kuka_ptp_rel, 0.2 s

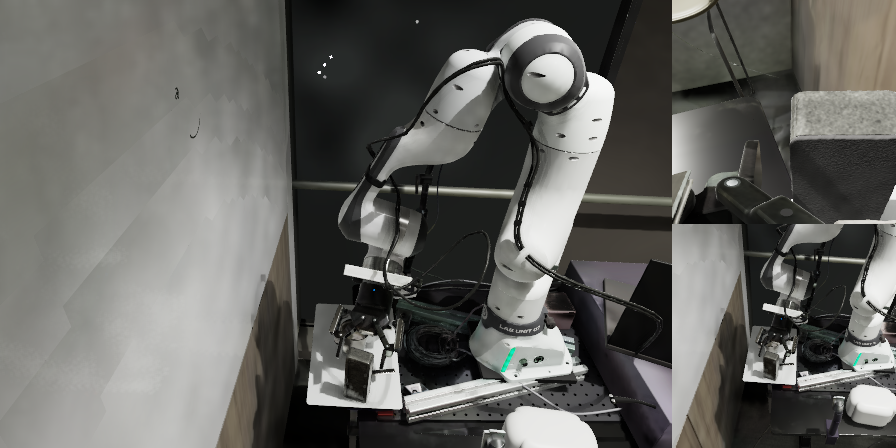R joints -32 -1 23 -165 87 121 19, 337 135 150, 24 83 -50, 96 -28 0, 86. Camera 362 741 893, 3 -83 -56, -100 -3 0

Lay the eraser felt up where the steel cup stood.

PTP_REL {A1 0.00, A2 0.00, A3 0.00, A4 0.05, A5 0.00, A6 0.00, A7 0.00}
GRIP(45.9)
